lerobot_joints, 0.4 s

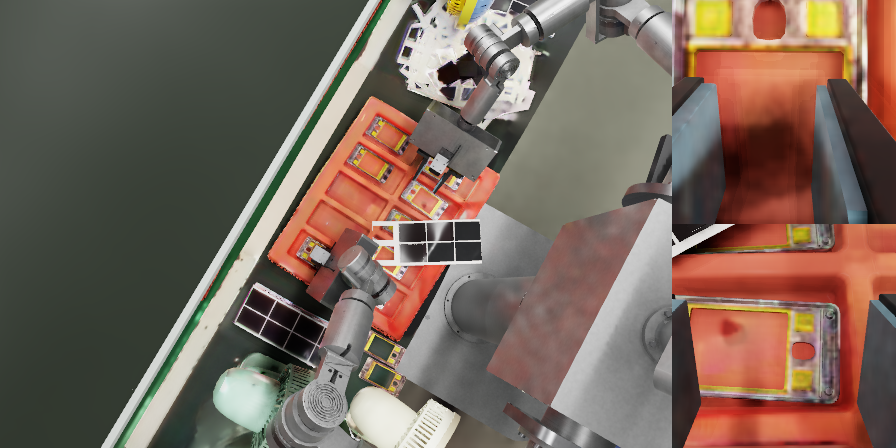R joints 147 -58 8 94 -97 47 -35, 315 -141 122, 4 64 -77, 100 -6 0, 40. L joints -2 100 42 -77 111 -50 78, 425 106 65, 45 -2 -89, -5 -100 0, 21. Camera 360 141 1268, 6 -9 -99, -87 -50 -1
{"right_j1.pos": 147.2, "right_j2.pos": -57.8, "right_j3.pos": 8.0, "right_j4.pos": 93.9, "right_j5.pos": -96.6, "right_j6.pos": 47.3, "right_j7.pos": -34.9, "right_grip.pos": 49, "left_j1.pos": -1.6, "left_j2.pos": 99.9, "left_j3.pos": 42.1, "left_j4.pos": -77.0, "left_j5.pos": 111.4, "left_j6.pos": -49.7, "left_j7.pos": 78.3, "left_grip.pos": 26}

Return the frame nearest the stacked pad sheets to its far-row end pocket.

{"right_j1.pos": 146.9, "right_j2.pos": -57.7, "right_j3.pos": 8.0, "right_j4.pos": 93.7, "right_j5.pos": -96.6, "right_j6.pos": 47.1, "right_j7.pos": -35.5, "right_grip.pos": 48, "left_j1.pos": -0.9, "left_j2.pos": 99.7, "left_j3.pos": 42.1, "left_j4.pos": -76.4, "left_j5.pos": 111.6, "left_j6.pos": -49.4, "left_j7.pos": 78.9, "left_grip.pos": 39}
